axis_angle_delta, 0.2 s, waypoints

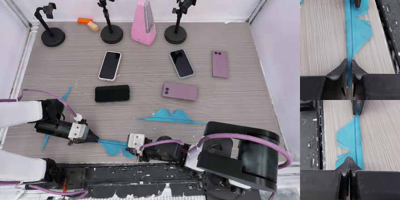R 99 59 22, 14 93 -33, 99 -15 0, 0. L 138 188 19, -15 -87 -48, -99 15 5, 8. Camera 15 -13 709, 38 -1 -92, 0 -100 1

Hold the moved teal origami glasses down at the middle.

right position: -0.1 -0.2 -0.4; rotation: -0.97 0.24 -0.01 1.5
left position: 0.3 0.2 0.2; rotation: 0.98 -0.17 0.06 3.8; gripper: 0.1
